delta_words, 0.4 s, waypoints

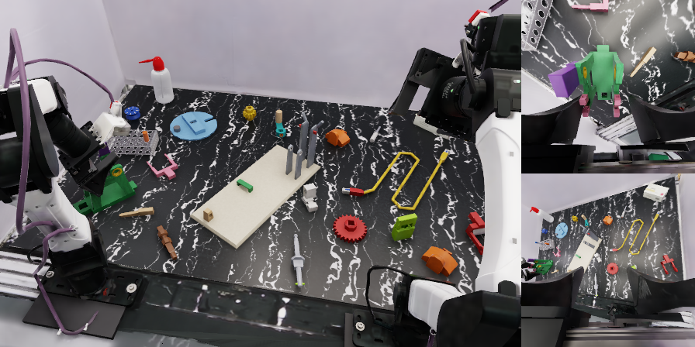R 271 386 549, -3 52 85, 94 30 -15, 89. L -386 627 644, 29 92 26, 62 2 -78, 90. Camera 716, 0 69 72, 100 0 0

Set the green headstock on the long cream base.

R right 0 L right 2 down 1 away 10 tipnear 1 cw 2
